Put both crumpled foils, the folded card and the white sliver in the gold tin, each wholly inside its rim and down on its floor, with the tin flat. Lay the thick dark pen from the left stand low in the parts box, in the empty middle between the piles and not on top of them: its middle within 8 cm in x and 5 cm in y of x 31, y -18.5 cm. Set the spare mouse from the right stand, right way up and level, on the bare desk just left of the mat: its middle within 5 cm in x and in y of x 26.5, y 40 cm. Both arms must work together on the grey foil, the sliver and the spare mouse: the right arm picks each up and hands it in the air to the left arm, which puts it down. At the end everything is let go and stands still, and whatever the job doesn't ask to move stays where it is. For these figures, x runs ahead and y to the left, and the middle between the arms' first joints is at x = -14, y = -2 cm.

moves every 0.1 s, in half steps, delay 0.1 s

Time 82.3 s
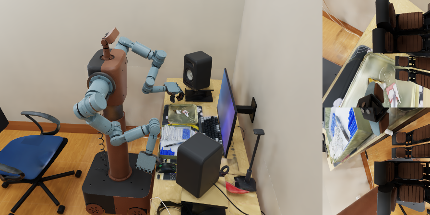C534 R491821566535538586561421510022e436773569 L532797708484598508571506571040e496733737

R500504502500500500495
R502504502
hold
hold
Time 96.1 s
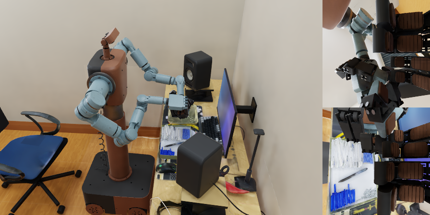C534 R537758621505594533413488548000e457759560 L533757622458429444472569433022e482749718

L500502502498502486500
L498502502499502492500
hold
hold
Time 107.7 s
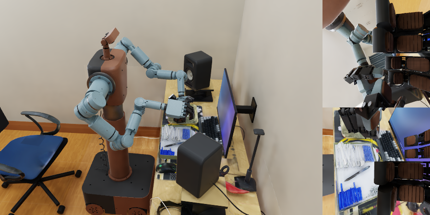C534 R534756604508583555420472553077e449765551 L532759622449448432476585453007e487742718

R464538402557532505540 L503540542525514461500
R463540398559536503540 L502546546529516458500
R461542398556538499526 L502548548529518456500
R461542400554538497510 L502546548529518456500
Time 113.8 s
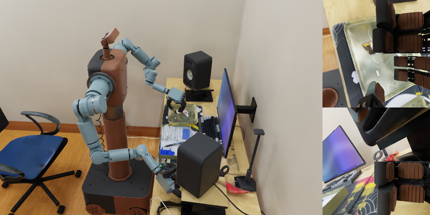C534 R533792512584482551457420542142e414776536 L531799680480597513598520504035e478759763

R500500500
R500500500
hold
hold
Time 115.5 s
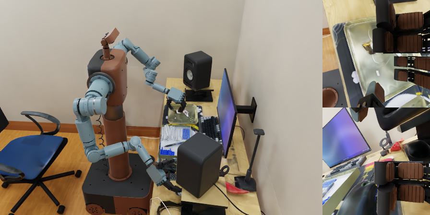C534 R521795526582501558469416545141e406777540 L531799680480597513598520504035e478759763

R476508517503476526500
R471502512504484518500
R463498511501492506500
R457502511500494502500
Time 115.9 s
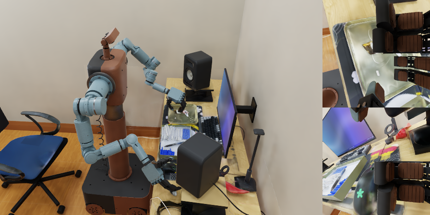C534 R514796529573511568476412541142e402776537 L531799680480597513598520504035e478759763

R455502510500494500500
R455502510
R455502510500496502500
R457502511500494502500
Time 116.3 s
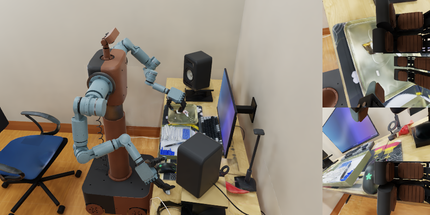C534 R505796532570512570475412540142e392774536 L531799680480597513598520504035e478759763

R457502511500494500500
R461502509
R467502508500496502500
R482502504
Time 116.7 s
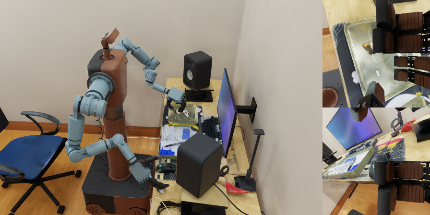C534 R497797534567512573474412539142e384771535 L531799680480597513598520504035e478759763

R496502500
hold
hold
R492500503
R487502506
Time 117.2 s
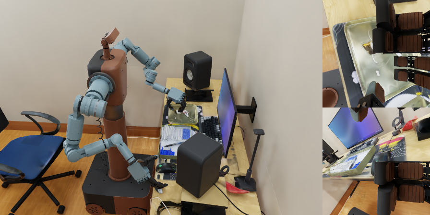C534 R495797534567512574474412539142e381770535 L531799680480597513598520504035e478759763

R485504508
R485502508
R495494505
R502486502
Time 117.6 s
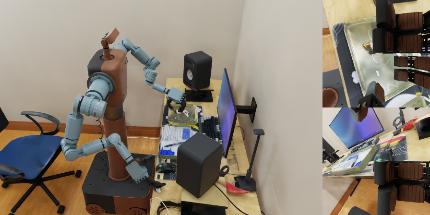C534 R493797536567512574474412539142e379770536 L531799680480597513598520504035e478759763

R500466500
R494448501500502502500
R448470504510510517470
R404498508520514530471
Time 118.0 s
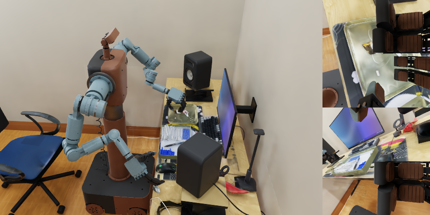C534 R490790536567515572478410538131e381771536 L531799680480597513598520504035e478759763

R424532491523516536471
R460558469523520537478
R488574451525520537470
R503586443525520539479
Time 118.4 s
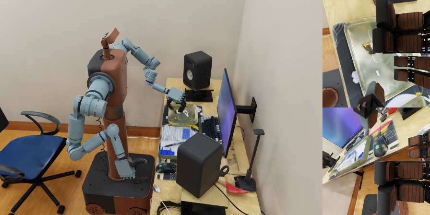C534 R476800532571522567509403523078e385773539 L531799680480597513598520504035e478759763

R507580441521520538475
R507574445521518536482
R507552461515514524488
R507528475508510513495
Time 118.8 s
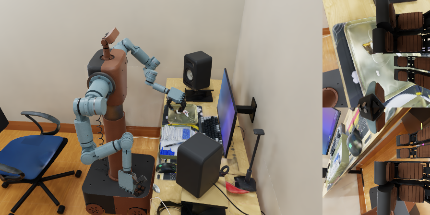C534 R476817521572532561537407504041e401776535 L531799680480597513598520504035e478759763

R501514490503504506500
hold
hold
hold
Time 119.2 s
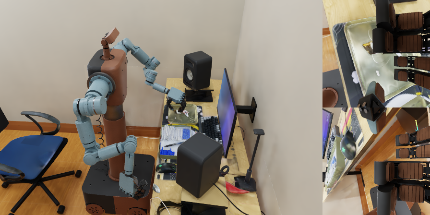C534 R477820519573533560541409501038e405776534 L531799680480597513598520504035e478759763

hold
R502500500502504504500
R500500502507510507500
R502498504514520514510
R504500503519528520510
R520500502514522514508
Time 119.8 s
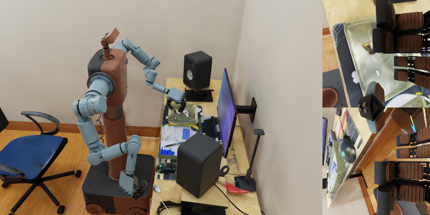C534 R476820519576536554548413489042e411776535 L531799680480597513598520504035e478759763

R530500500509512507500
R536500498504506503500
R538502495
R534502496
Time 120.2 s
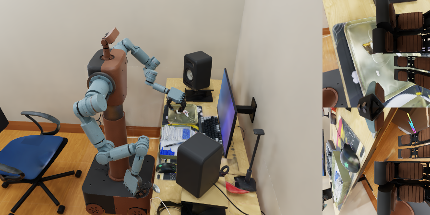C534 R482820519579537549552417480047e422775535 L531799680480597513598520504035e478759763

R530500496
R518500498
R506500499
hold
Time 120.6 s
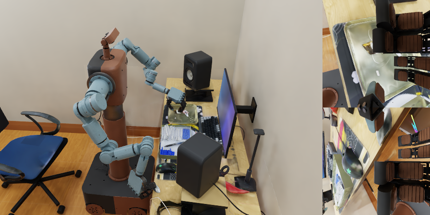C534 R487820518579537549552417480047e427774535 L531799680480597513598520504036e478759763

hold
R500502500
R500504500
R500504500
hold
R500504500
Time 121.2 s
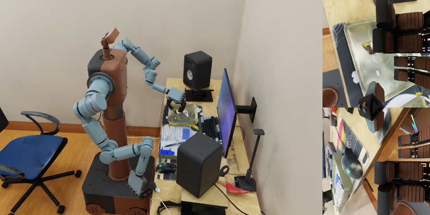C534 R487821518579537549552417480047e427774535 L531799680480597513598520504036e478759763

R500506500
R498506500
hold
R500504500
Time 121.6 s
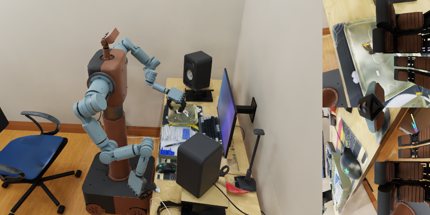C534 R487822518579537549552417480047e426774535 L531799680480597513598520504036e478759763

R500504500
R500504500
hold
R500504500
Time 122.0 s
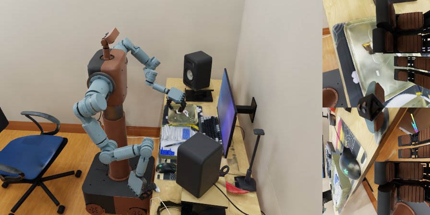C534 R487822518579537549552417480048e426774535 L531799680480597513598520504036e478759763

R500504500
R500500500
R500500500
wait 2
R500500500500500500493
R498500502500500500493
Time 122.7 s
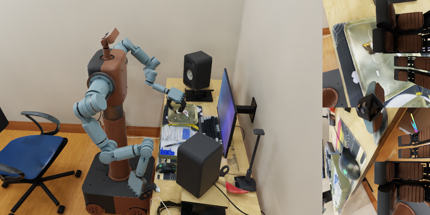C534 R487823518579537549551417480048e426774535 L531799680480597513598520504036e478759763

R498500502500500500491
R498498502500500500495
R498498502500500500492
R498498500500500500494
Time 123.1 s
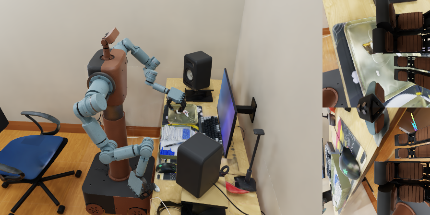C534 R487823518579537549551417480034e426774535 L531799680480597513598520504036e478759763

R500498500500500500492
R500498502500500500494
R502498502500500500491
R502498502500500500494
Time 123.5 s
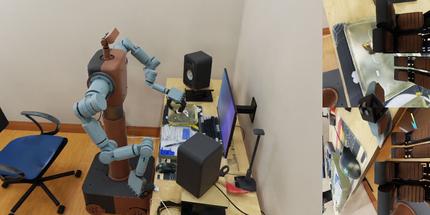C534 R487822518579537549551417480019e426774535 L531799680480597513598520504036e478759763

R502498502500500500492
R500500500500500500494
hold
hold
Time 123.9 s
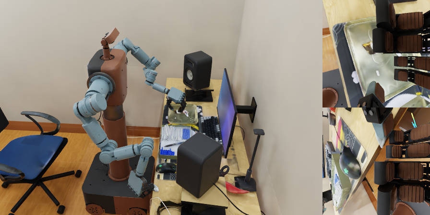C534 R487822519579537549552417480005e426774535 L531799680480597513598520504036e478759763

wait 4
R494482503
R488464501
R488460501
R488460501
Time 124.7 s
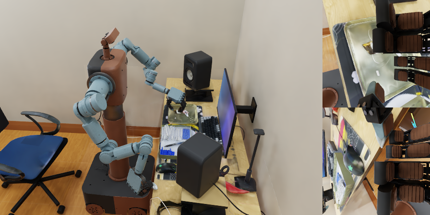C534 R485818519579537549552417480005e427774535 L531799680480597513598520504036e478759763

R494476501e499496488
R500494500e497496488
hold
hold
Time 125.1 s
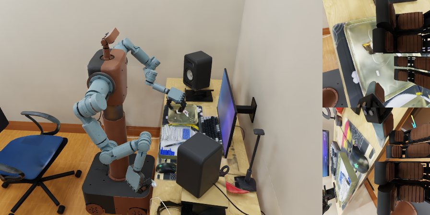C534 R484814519579537549552417480005e427774534 L531799680480597513598520504036e479759763

hold
R507488507500494496500 L501488496498498502500
R512476515497490492500 L503476490499498504500
R524446529494480485500 L506464483497496504500
R534424544493468479500 L505456479495494507500
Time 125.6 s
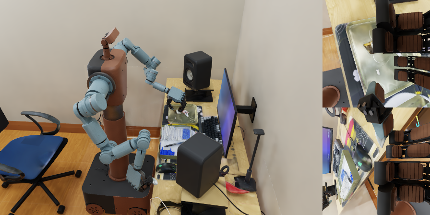C534 R486809522577534554549414484005e428773534 L531797679477596513597523505036e480758761

R543410557493462473500 L505454477495494507500
R548404565490460469500 L507452477497494504500
R551414586490458467500 L505454479497496506500
R553426606490456469500 L505454479495496507500
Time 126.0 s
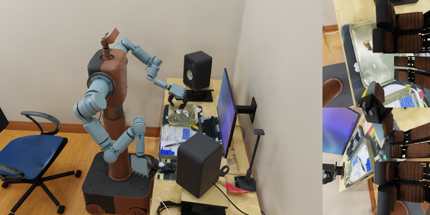C534 R495791535565524572533406502005e433772535 L532788675472596509596527509036e484755755

R545450605493462473500 L505452479495494505500
R538468598493468477500 L505454479497494504500
R535478603493470479500 L505454477497494506500
R536482608493470479500 L505454477495494507500
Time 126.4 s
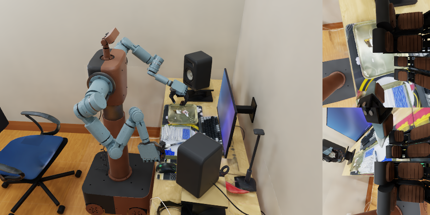C534 R505781557547518586511402514005e438771541 L533778671467594505594532512036e488751748

R535490619493468479500 L505452479495496507500
R538494626493468479500 L505454479497496506500
R536498629493468479500 L507454479497494504500
R536498631491468479500 L505454479497494504500
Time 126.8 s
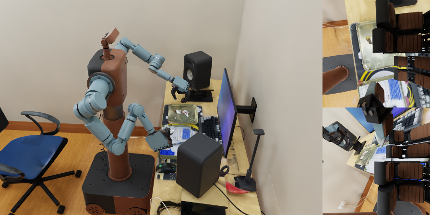C534 R514778583528516595490402519005e440771548 L534769667462593501592537515036e491746741

R538498630491468479500 L504460481497496504500
R538494630493468477500 L504466483497496504500
R538496628493468477500 L503482492
R538498628491468479500 L500494496
